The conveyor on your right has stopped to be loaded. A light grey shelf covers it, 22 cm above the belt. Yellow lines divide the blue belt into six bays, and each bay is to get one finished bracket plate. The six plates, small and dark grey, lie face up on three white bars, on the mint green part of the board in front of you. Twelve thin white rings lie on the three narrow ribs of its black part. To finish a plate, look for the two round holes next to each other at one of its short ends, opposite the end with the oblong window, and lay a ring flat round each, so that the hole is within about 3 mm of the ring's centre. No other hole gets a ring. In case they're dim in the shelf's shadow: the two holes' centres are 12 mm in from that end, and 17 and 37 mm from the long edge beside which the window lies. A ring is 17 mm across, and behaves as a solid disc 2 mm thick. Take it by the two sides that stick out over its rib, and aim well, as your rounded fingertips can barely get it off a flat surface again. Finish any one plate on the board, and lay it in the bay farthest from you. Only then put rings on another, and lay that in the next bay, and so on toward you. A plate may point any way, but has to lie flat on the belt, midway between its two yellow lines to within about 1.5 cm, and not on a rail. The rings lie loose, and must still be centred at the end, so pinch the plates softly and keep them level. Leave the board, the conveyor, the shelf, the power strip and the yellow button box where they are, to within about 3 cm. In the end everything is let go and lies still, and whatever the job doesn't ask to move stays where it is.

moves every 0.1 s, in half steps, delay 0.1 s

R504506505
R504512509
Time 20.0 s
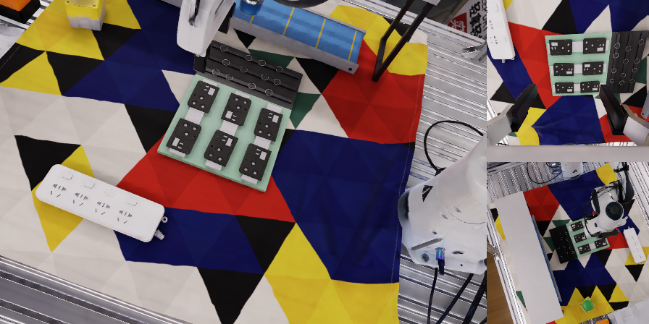C561 R505622362501600499535501594080e610518325

R514534525500500500460
R523554540500498500460
R535590563501496502460
R547616582501494502479
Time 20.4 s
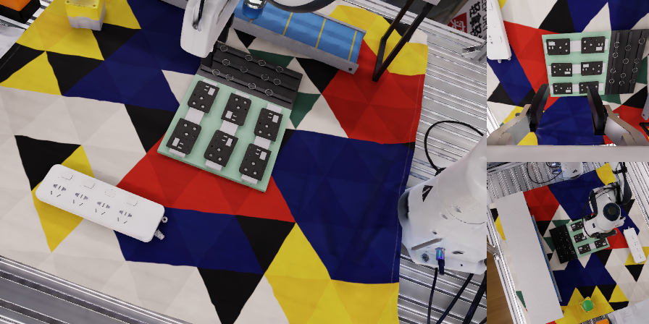C561 R507626365501600499536501593042e609518326

R555640596501492502492
R561654604502492499500
R560658603502492499500
R556656601502492499500
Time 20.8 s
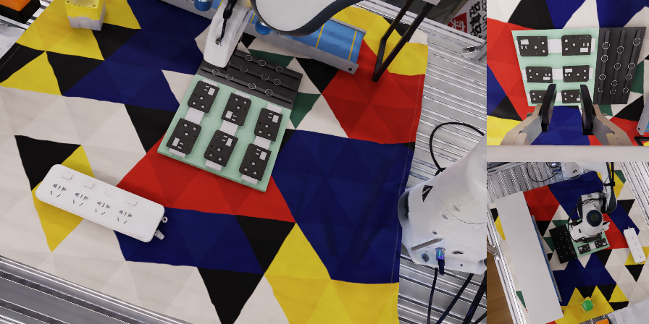C561 R516646378500600500533500594027e603520331

R544638585
R534620572
R519590551
R506564538
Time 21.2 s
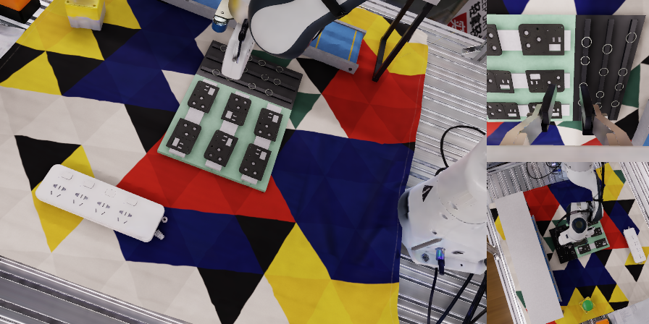C561 R524667391502600501530499595027e592525339

R495538526
R489520518
R488508511
R490502507
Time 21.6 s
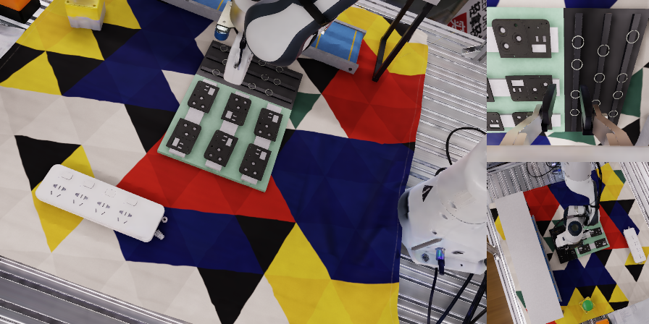C561 R526674395502600501530499595027e586529343

R491500504
R491500504
R491500504
R494500505
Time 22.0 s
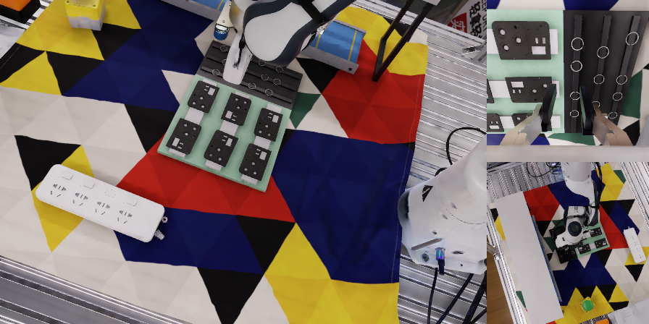C561 R525674395501600501530499595027e586529343

R495502504
hold
hold
hold
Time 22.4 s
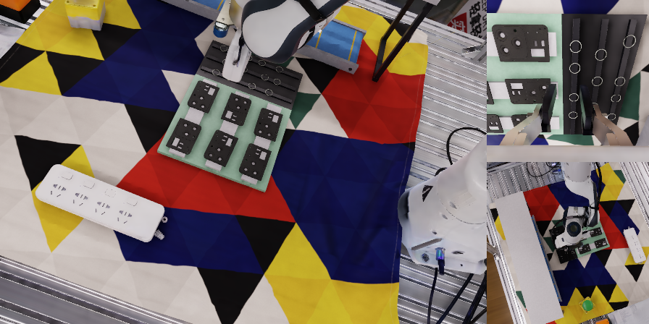C561 R525674396500600500530500595027e586529344

hold
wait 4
R495500504
R489500506
R474504515
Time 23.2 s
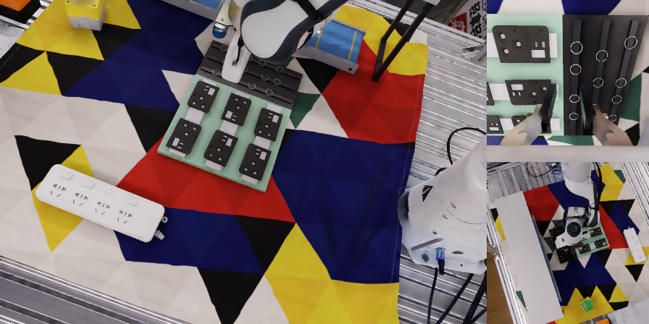C561 R524674396500600500530500595027e585530344

R462510523
R455518527
R455526529
R461532525
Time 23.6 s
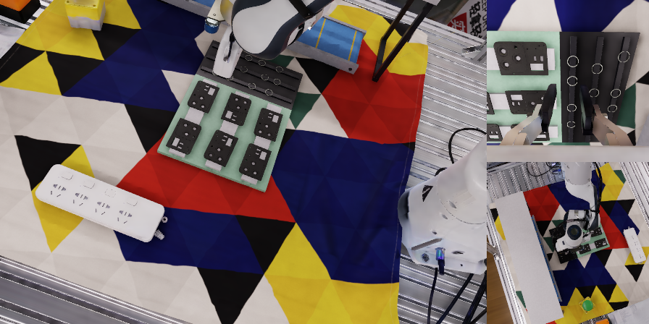C561 R519675399499600501530499595027e583532345

R467536520
R478536514
R484534509
R492528506
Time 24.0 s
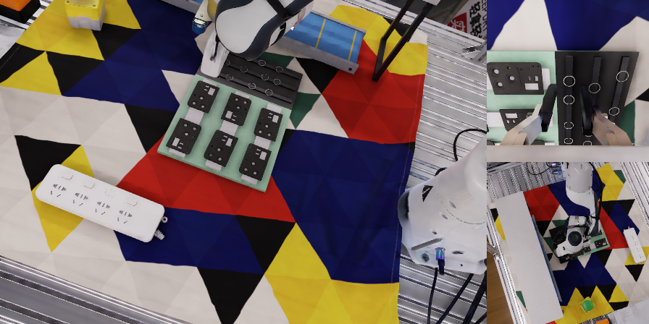C561 R514679401499600501530499595027e578536348

R495524504
R498520501
R498516501
R498514501
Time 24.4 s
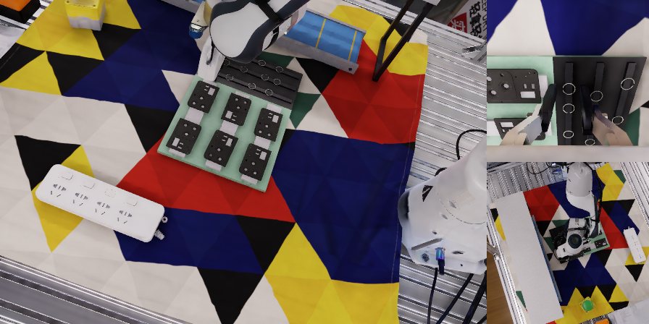C561 R514683402500600500530500595027e576539350

R498512501
R500508503
R500506503
R500506503
R500506503
R500506503
R500506503
R500506503
R500506503
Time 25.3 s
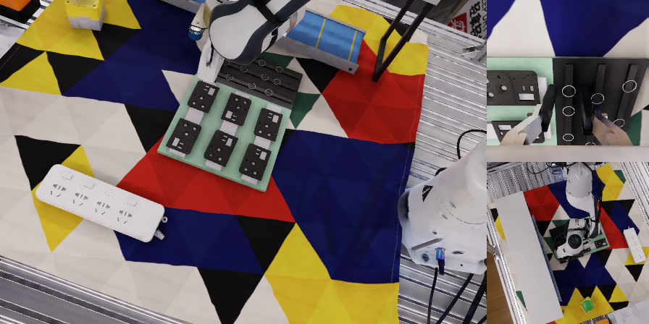C561 R514684402500600500530500595027e575539351

R500506500
R500506500
R500506500
R500506500
R500506500
R500506500500500500485
R500506500500500500485
R503504500500500500491
R504500499
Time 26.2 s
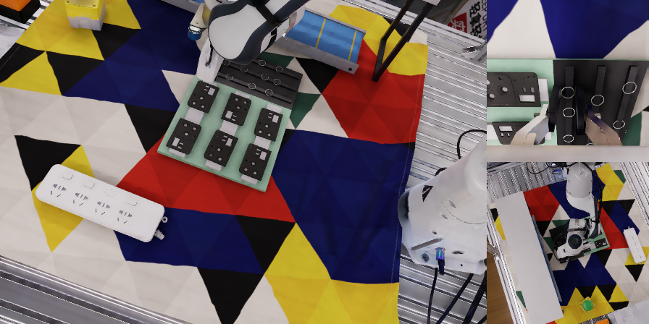C561 R513684402500600500530500595015e575540351

R504500499
R504500499
R504490499
R504480499
R504470499500500500495
R504458499500500500505
R504456499
R505452496
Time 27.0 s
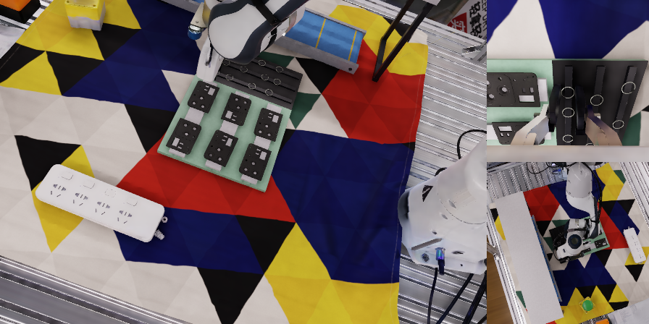C561 R513684402500600500530500595015e575540351

R508454494
R510456493
R511458492
R513460490
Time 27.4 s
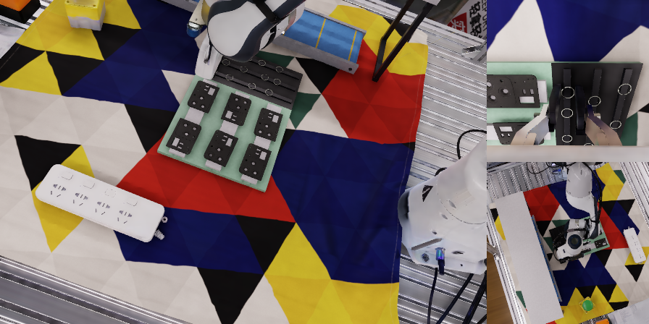C561 R512683403499600501530500595015e575539351

R513462490
R513462490
R511464492
R511470494
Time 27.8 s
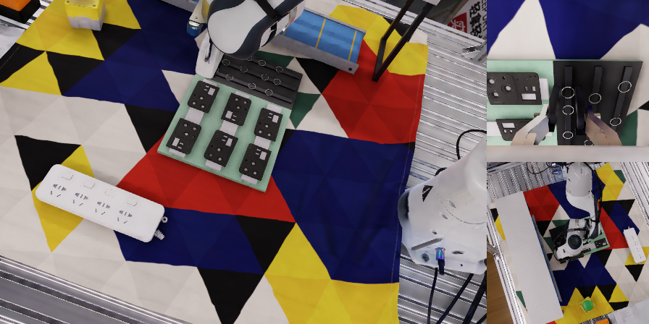C561 R512681402500600500530500595015e576538350

R509480496
R508492497
R504502499
R500508500
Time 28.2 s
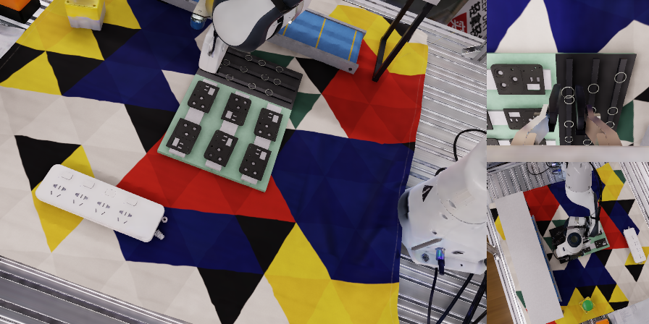C561 R514677402499600499531501595015e579536348

R497508502
R494506505
R495506506
R495506506
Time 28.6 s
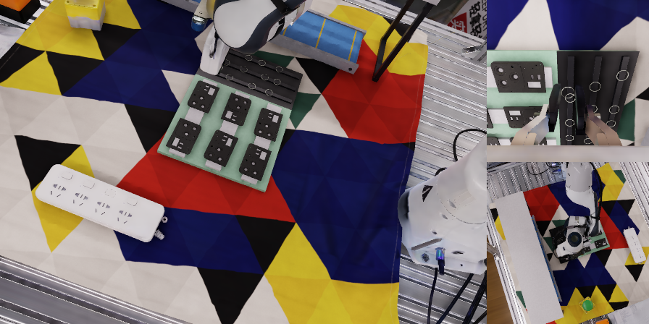C561 R514677401500600499530501595015e579535348

R495506506
R495506506
R494506505
R490504497
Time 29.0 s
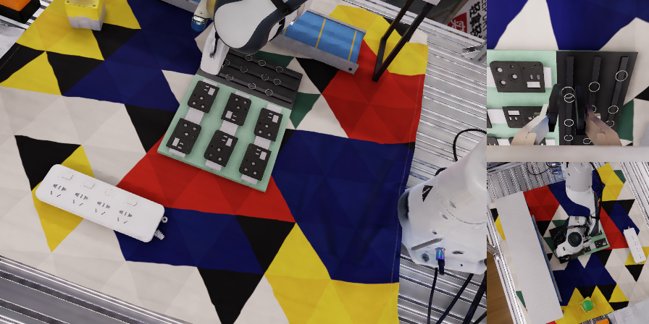C561 R514677401500600500530500595015e579535348

R486502488
R476500465
R468498444
R456498418
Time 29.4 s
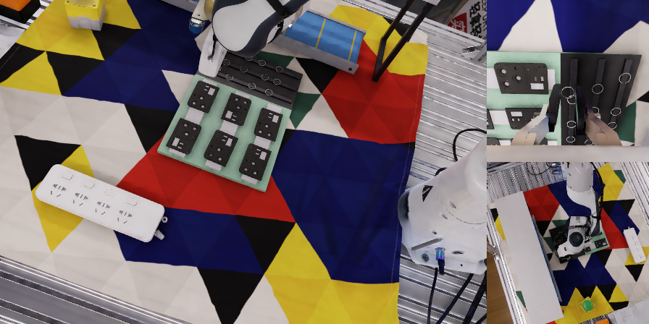C561 R513678399500600500529500596015e578536347

R448498399
R453500398
R462504406
R478512434
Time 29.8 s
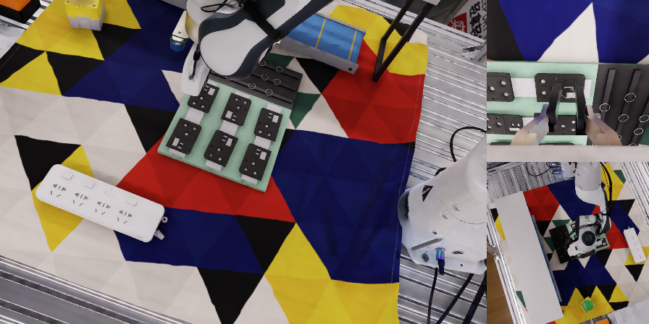C561 R505678386500600500528500596015e576536342

R489518458
R500520480
R504520492499506498500
R504514495499506498500
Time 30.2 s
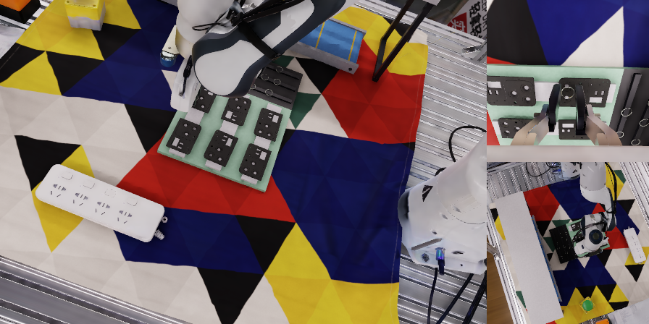C561 R502680380500600501528499596015e574536340

R501508494
R499504496
R498500497
R498500497
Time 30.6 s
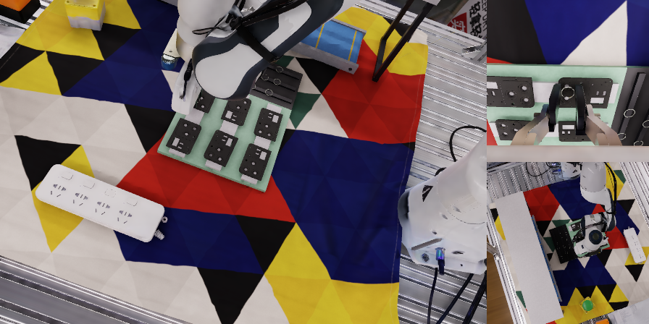C561 R503681380501600500529499596015e573537340

R498500497
R498500497
hold
hold
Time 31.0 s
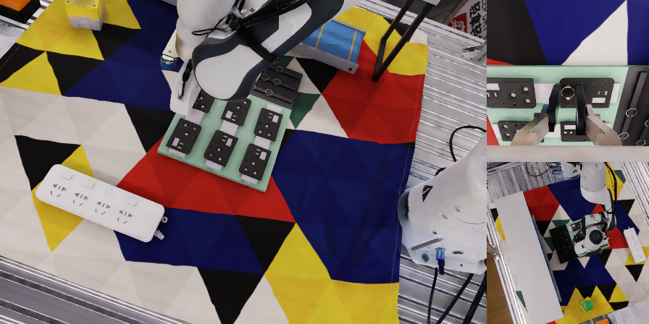C561 R502681379501600500530499595015e573537340

hold
hold
hold
hold
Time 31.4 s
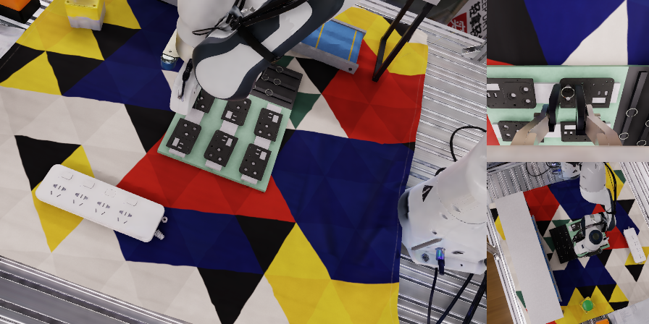C561 R502681379501600500531500595015e573537341

R498500501
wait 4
R501500502500500500514
R500500500500500500512
R500500500500500500507
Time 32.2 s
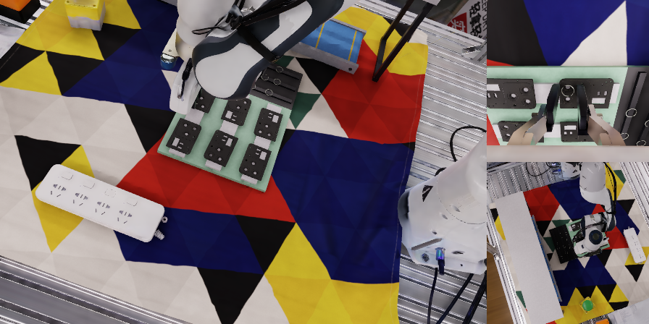C561 R502681379501600500531500595023e573537341

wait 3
R501492502
R501484502
R512480516
R523474528
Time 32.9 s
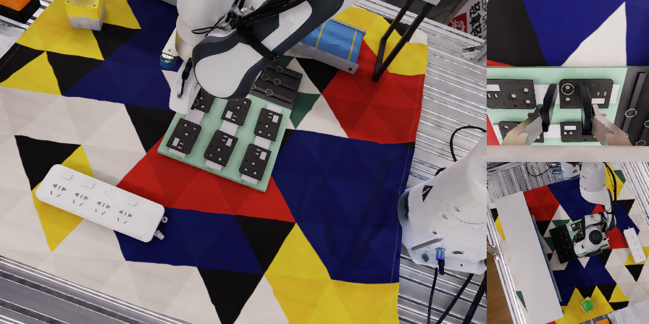C561 R502681380500600500531500595026e573537341

R545474553
R561474571
R572476579
R574478575
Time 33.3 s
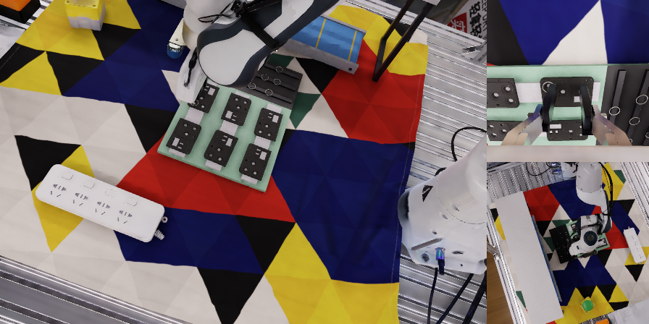C561 R506680387500600501532499595026e575537344

R563480553
R553480533
R537480512
R528480501
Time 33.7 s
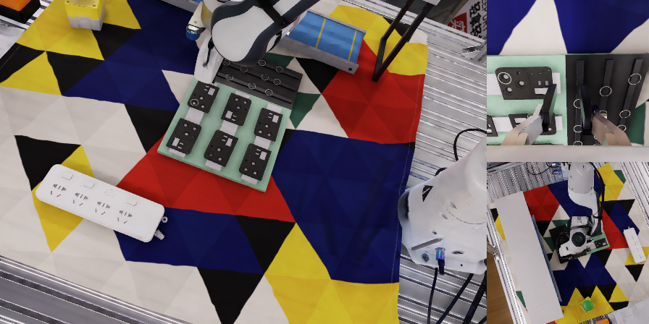C561 R513680398501600501532499595026e577537348

R522480493
R520480490
R520480490
R520480490
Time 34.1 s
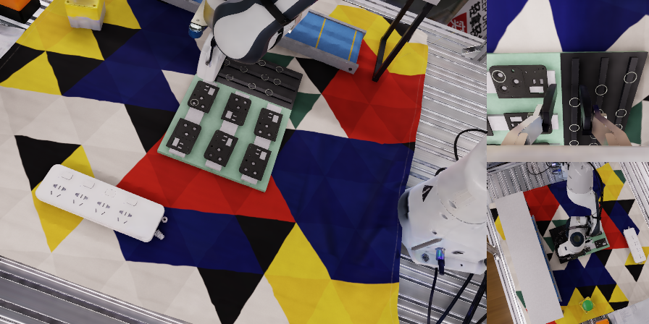C561 R514680399501600501532499595026e578536348

R518480491
R514484492
R507488492
R501496494
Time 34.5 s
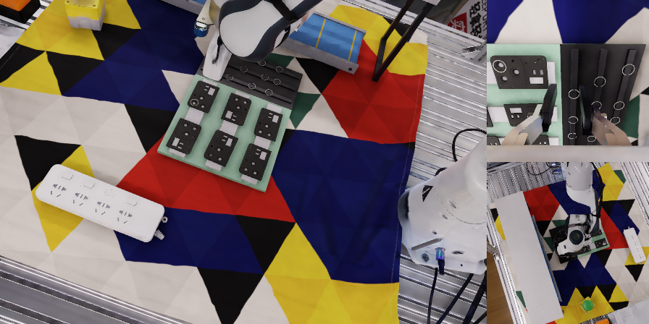C561 R516678399501600501531499595026e580535347

R496502495
R493506498
R494508499
R493508500
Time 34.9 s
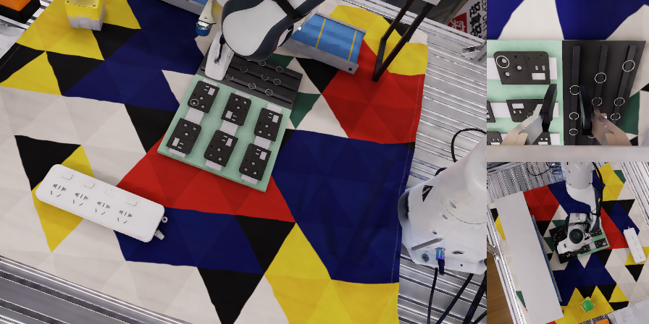C561 R517677398501600500530500595026e581534347

R495506504
R495508504
R496508505
R496508505
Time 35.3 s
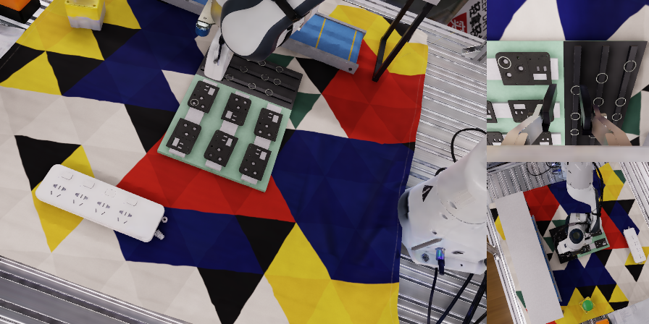C561 R517677398500600500531500595026e580534346

R495506504
R495506504
R494504505
R494502505
R495502504
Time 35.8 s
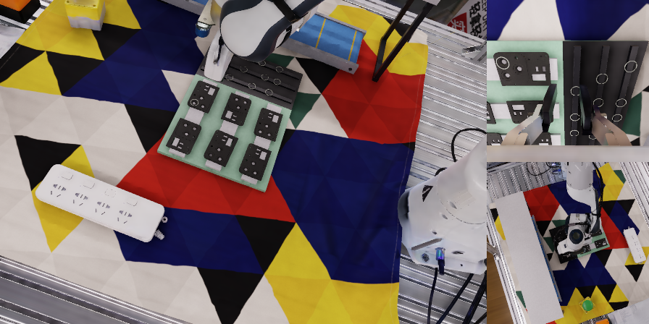C561 R517678398501600500531500595026e580534347

hold
R500500507
R501500514
R505500536
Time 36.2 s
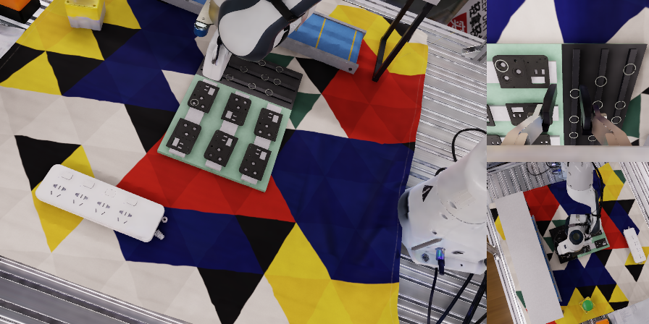C561 R516678399501600500531500595026e579535347

R507502555
R509506581
R509508598
R509514598
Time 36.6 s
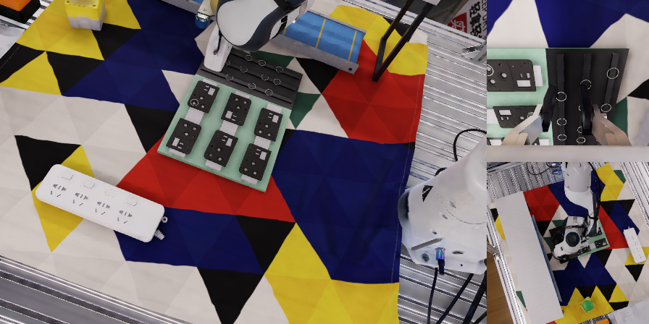C561 R516678406500600501530499595026e579536349

R507518592
R502522566
R501526544
R498524521
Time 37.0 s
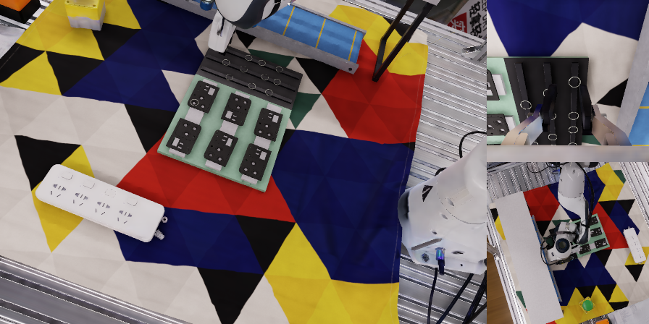C561 R518680419500600501531499595026e577540355

R498520507
R498512501
R498504501
hold
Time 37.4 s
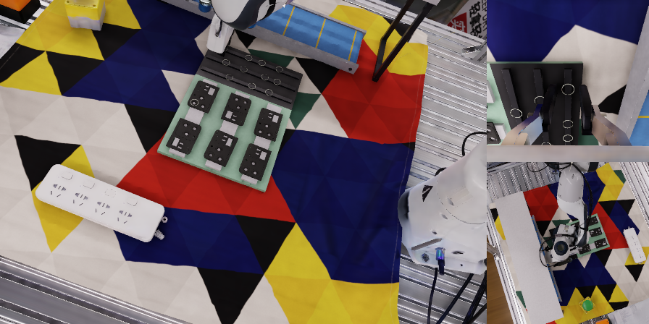C561 R518683421501600501531499595026e575543357

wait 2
R500500500
R500502500
R500504500
hold
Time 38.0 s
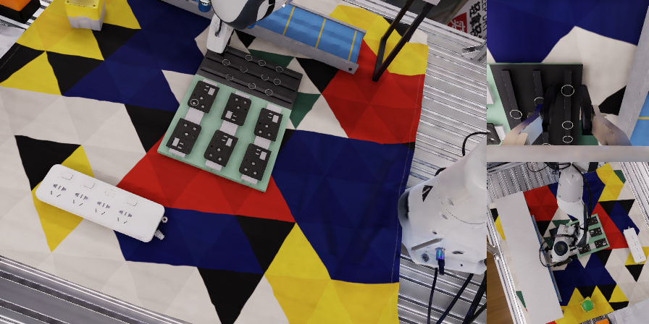C561 R518683421501600500531499595026e575543358

hold
hold
hold
hold
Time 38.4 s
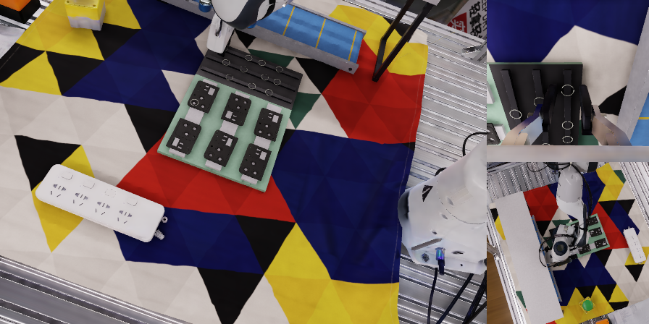C561 R518684421501600500531500595026e576543358

R500502500500500503486
R500500500501500502486
R500500500501500502492
hold
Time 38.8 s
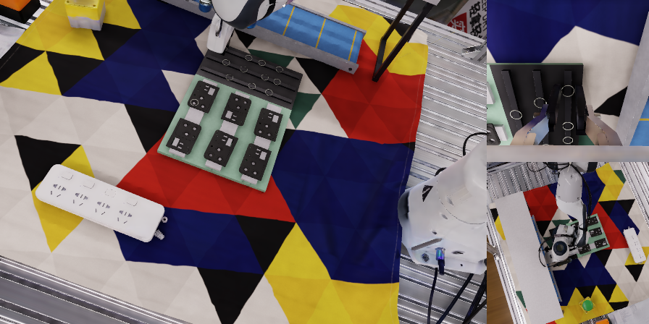C561 R517684421500600500531500595016e576543358

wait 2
R502492499
R503486498
R503476498500500500495
R502468496500500500505
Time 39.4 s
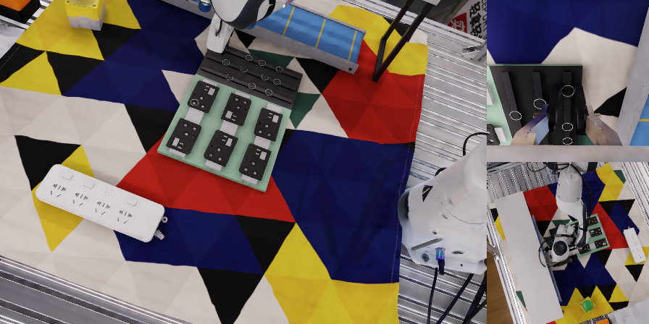C561 R517684421500600500531500595015e576543358

R499460478
R494456459
R489456423
R486460388
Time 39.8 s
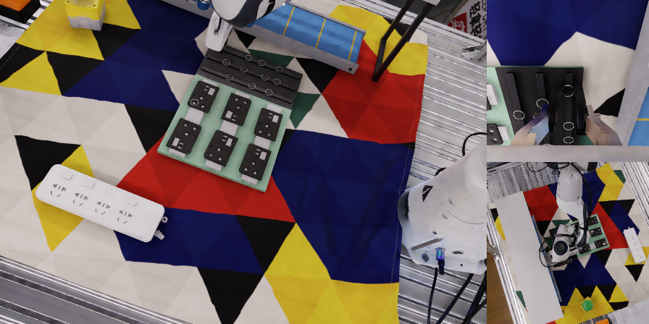C561 R516682420499600500530500595015e576542357

R482464353
R479466333
R480470334
R486474342
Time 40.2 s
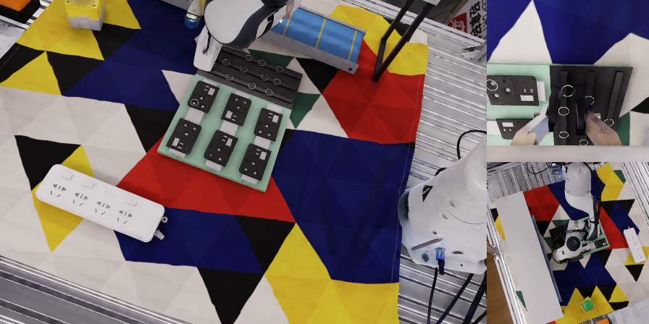C561 R510680401499600499529501596015e576538350

R493482372
R501488399
R508494434
R511500459
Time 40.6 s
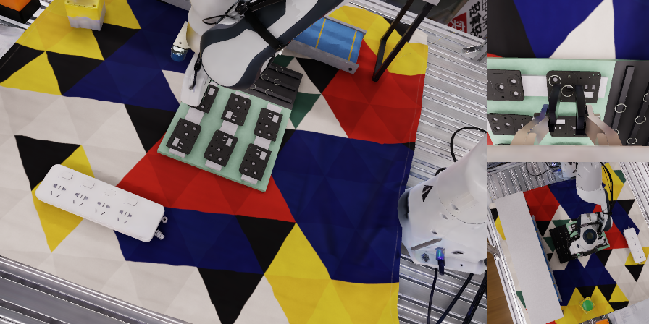C561 R506680382499600498529502596015e576536342

R513500480
R513500490
R512498496
R510496497
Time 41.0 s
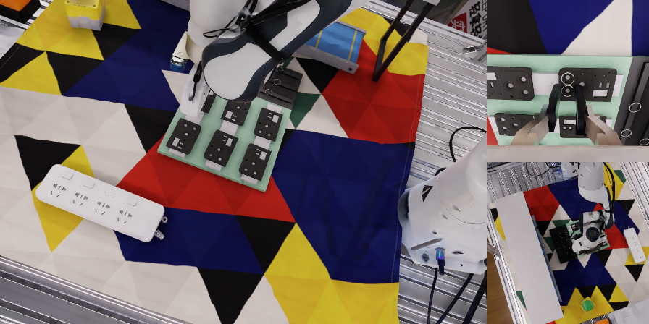C561 R506682378499600498530502595015e575535341

R508496497
R508496497
R508496497
R508496497
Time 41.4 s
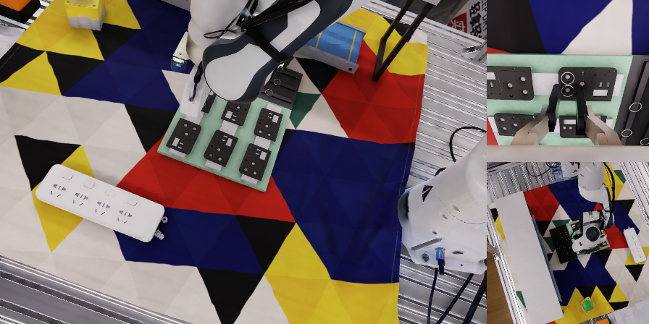C561 R506682378499600499530502595015e575535341

R506494498
R504494499
R504492502
R504492502
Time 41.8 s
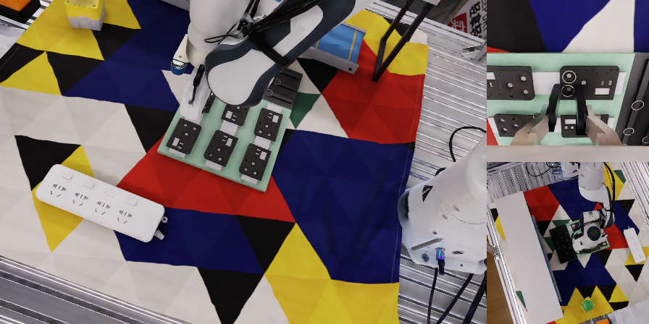C561 R507682377500600500531500595015e575535341

R504492502
R504492502
R503494500
hold
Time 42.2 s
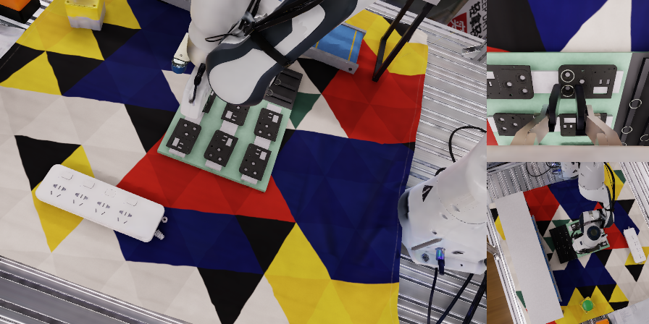C561 R507681378500600500531500595015e575535341

hold
hold
hold
R500502500499498498514
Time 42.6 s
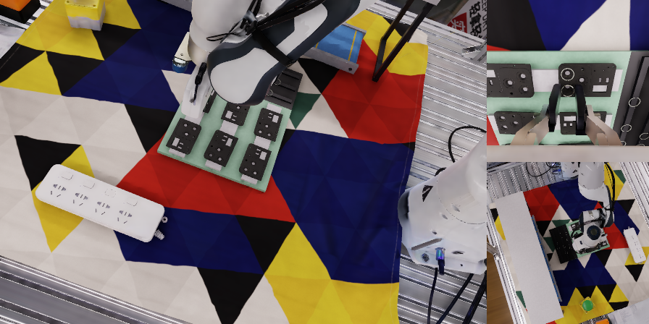C561 R507681378500600500531500595015e576535340

R500502500499498498512
R500502500499500498507
hold
hold
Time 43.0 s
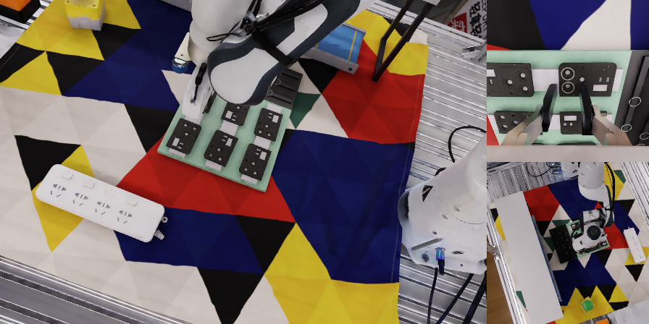C561 R507681378500600500531500595026e576535340

hold
R497492502
R497484502
R496480505500494497539
R496480505504490495539
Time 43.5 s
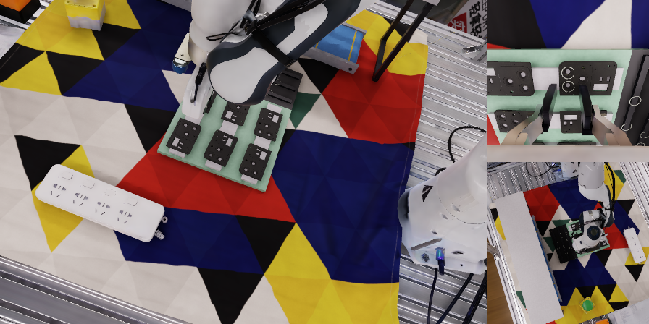C561 R508681378501600500531500595033e576534340

R496482508506476488526
R496486508511466482507
R496490508514448472500
R493492508519436466500
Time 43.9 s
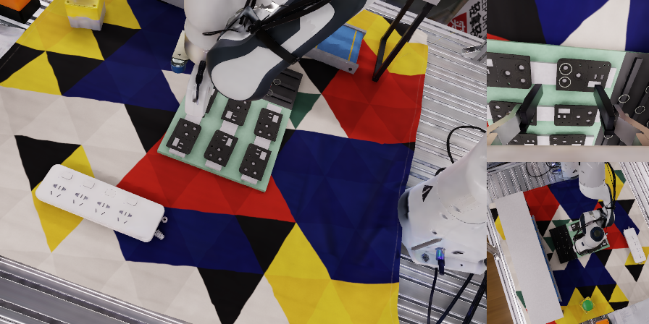C561 R508678379508600504519494598065e576534339

R492496509520422460500
R488502511522416456500
R485508514521410452500
R485516516523410450500
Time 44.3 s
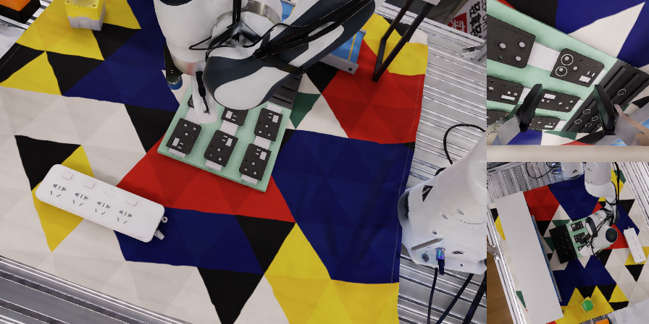C561 R510674379523595522480483596065e575534335

R485520516523408448500
R485522516523408448500
R485522514521412449500
R484522512520416450500
